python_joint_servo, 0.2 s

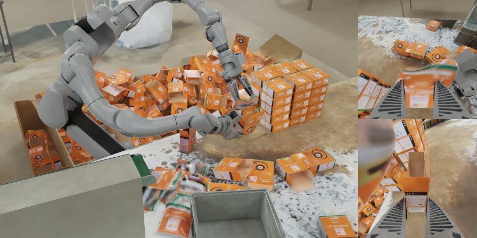R joints -3 -19 -52 -71 51 -46 25, 610 162 92, 24 79 -57, 78 -51 -37, 51. L joints -81 64 139 -111 -109 36 10, 621 203 247, 55 -29 -78, -50 -86 -3, 75. Camera 908 -1462 1270, -28 78 -56, 94 34 0
right.servo_j([-0.048, -0.331, -0.903, -1.244, 0.890, -0.804, 0.442])
right.gripper.move(0.051)
left.servo_j([-1.418, 1.115, 2.421, -1.937, -1.896, 0.624, 0.169])
left.gripper.move(0.075)

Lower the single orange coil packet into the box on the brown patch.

right.servo_j([0.012, -0.289, -0.961, -1.097, 0.837, -0.721, 0.572])
right.gripper.move(0.047)
left.servo_j([-1.402, 1.177, 2.435, -1.974, -1.854, 0.555, 0.177])
left.gripper.move(0.060)
